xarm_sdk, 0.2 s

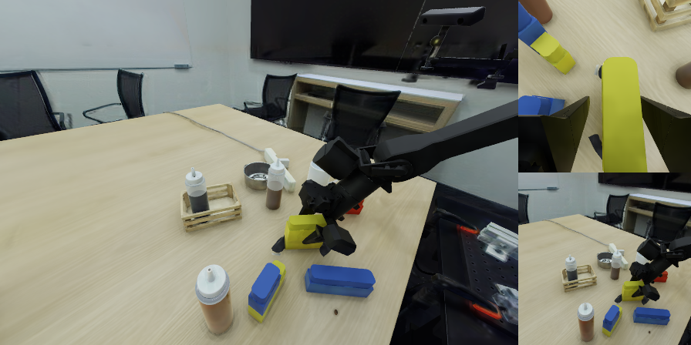R 411 325 62, 29 45 -85, 85 -52 1, 58. Camera 256 591 421, 65 -50 -57, -59 -81 4
arm.set_servo_cartesian([411.0, 325.2, 61.6, 179.5, -32.2, 58.6])
arm.set_gripper_position(573)

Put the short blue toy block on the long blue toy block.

arm.set_servo_cartesian([411.9, 326.1, 64.6, 179.4, -32.8, 58.8])
arm.set_gripper_position(547)
